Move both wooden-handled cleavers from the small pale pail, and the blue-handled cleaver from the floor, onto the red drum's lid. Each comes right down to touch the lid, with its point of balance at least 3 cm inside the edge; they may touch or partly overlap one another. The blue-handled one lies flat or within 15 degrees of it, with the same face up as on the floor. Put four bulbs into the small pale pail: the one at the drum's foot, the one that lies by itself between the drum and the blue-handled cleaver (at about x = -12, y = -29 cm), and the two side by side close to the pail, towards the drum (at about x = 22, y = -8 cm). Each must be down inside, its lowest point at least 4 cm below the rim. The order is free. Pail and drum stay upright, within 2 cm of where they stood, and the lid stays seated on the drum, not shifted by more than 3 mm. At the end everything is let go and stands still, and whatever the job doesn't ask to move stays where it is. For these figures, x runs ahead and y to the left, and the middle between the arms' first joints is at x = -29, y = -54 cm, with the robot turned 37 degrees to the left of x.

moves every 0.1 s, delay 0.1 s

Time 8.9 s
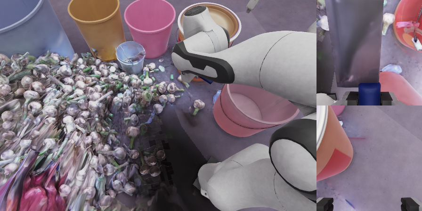C564 R622638453493599509562497579079e718569374 L547649365522597487568495573024e567559264

L503425557498508510490
L510441567497511508490
L515454576496513506490
L522472580494515504490
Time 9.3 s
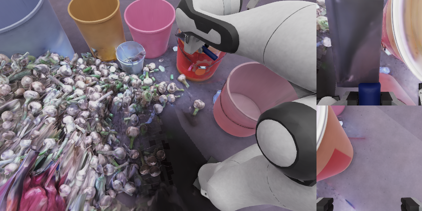C564 R622638453493599509562497579079e718569374 L551630383516598488577495563024e563562274

L525483582492516502490
L524492575491515502490
L521496568491513503490
L515501553492509504490
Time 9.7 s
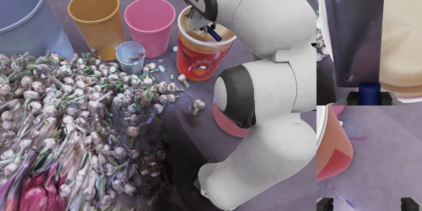C564 R622638453493599509562497579079e718569374 L560630405517596479588495548024e554572296

L510503541494507505490
L505503526496504506490
L501501515498502507490
L499497505499501508490
